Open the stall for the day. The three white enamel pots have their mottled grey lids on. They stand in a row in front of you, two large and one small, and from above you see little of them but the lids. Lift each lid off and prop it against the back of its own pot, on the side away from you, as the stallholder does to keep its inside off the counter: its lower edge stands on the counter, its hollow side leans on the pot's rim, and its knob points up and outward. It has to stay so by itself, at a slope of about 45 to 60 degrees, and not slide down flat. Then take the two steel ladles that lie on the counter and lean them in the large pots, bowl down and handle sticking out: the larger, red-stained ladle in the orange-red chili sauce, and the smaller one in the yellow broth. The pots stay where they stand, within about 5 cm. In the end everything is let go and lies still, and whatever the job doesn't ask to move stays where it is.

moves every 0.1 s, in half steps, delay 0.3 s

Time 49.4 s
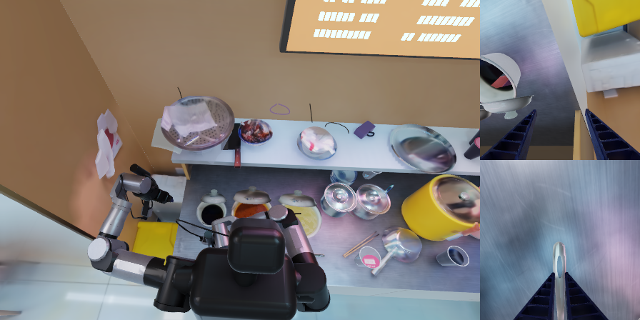C558 R485837321496600501522500598014e545747330 L413790371521597511408516536063e386730297

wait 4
R505468503
R506436507
R519412520
R536406522501500504490
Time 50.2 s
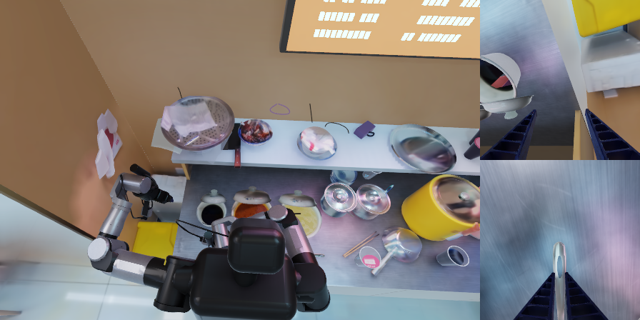C558 R485836321496600501522500598014e545746330 L413790371521597511408516536063e386730297

R548406530
R554410529501500504490
R556414530503500505490
R556416530503500505490
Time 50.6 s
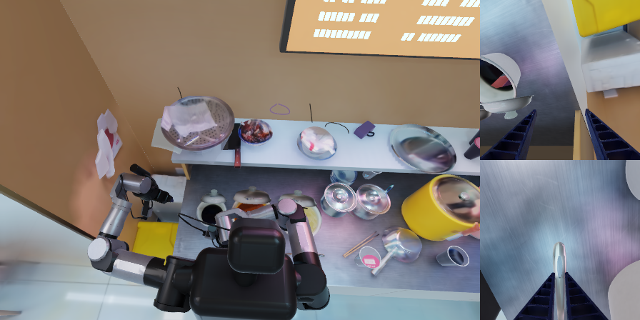C558 R491819324495600500522501598014e553738334 L413790371521597511408516536063e386730297

R549430528503498505490
R544446529505500505490
R546460530506500507490
R547464534506498507490
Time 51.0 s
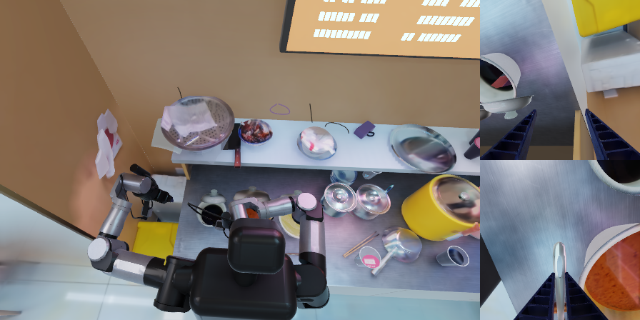C558 R503802330492600501522501598014e568728336 L413790371521597511408516536063e386730297

R549472534504500509490
R547478536507500511490
R550488540506500509490
R549492542507500511490
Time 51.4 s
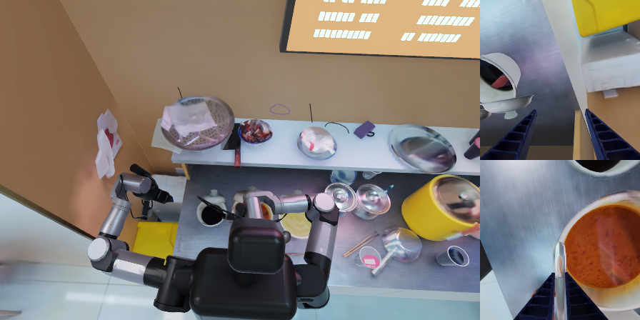C558 R513794337488599504521498598014e581723334 L413790371521597511408516536063e386730297

R551496544509500510490
R551498542509500510490
R551498542509500510490
R551498544509502510490
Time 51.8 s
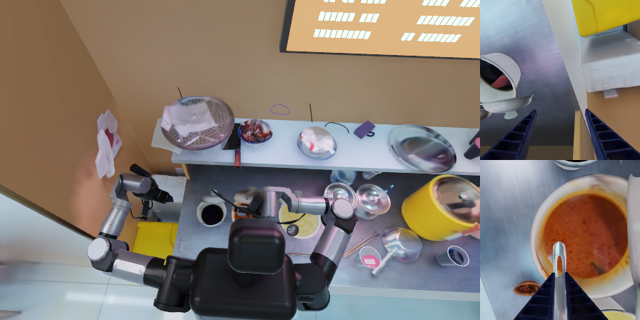C558 R523792345481598509520495598014e596722327 L413790371521597511408516536063e386730297

R553502541510502518490
R555506541512504524490
R552510529511506528490
R544512523512508532490
